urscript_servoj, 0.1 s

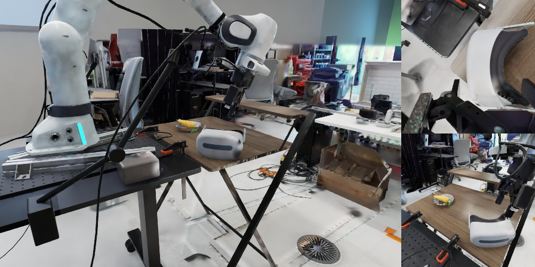R joints -8 29 -20 -107 8 111 19, 474 -236 163, -35 15 -92, 74 65 -18, 86. Camera -54 -945 370, 49 82 -30, 86 -51 0
servoj([-0.1318, 0.4982, -0.3529, -1.8623, 0.1441, 1.9420, 0.3328])
rq_move(1)

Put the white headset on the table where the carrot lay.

halt
